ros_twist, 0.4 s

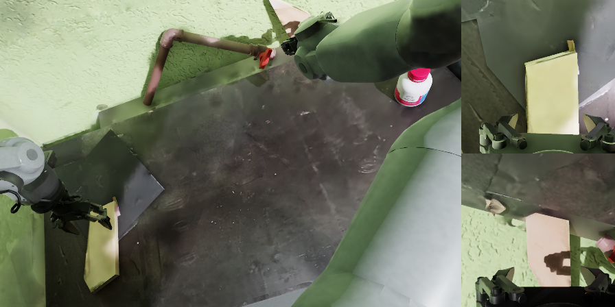R 697 -430 122, 75 -14 -64, -7 95 -29, 88. L 391 228 52, -23 4 -97, -16 -99 -1, 89. Camera 71 -239 854, 44 9 -89, -25 -94 -22

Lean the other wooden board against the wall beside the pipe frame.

right_twist: {linear: {x: 0.000, y: 0.000, z: 0.000}, angular: {x: 0.00, y: 0.00, z: 0.00}}
right_gripper: {position: 0.089}
left_twist: {linear: {x: -0.008, y: 0.000, z: -0.037}, angular: {x: -0.01, y: 0.00, z: 0.00}}
left_gripper: {position: 0.089}
